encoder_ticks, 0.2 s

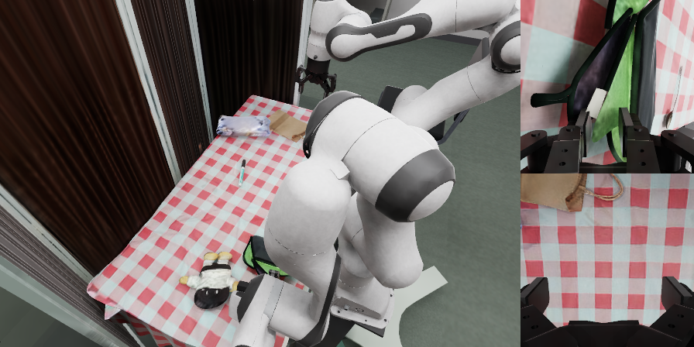R joints 0 -41 1 -153 0 113 45, 333 -249 308, 2 0 -100, -100 0 -2, 85. L joints 47 6 10 -162 -40 120 33, 193 347 56, 16 -76 -64, 17 -61 77, 21. Camera 66 684 934, 31 -59 -75, -89 -46 0
2044,1578,2059,303,2052,3335,2560,85,2583,2116,2160,205,1596,3412,2428,21

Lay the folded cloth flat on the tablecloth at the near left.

2044,1578,2059,303,2052,3335,2560,85,2577,2169,2146,238,1556,3429,2471,0
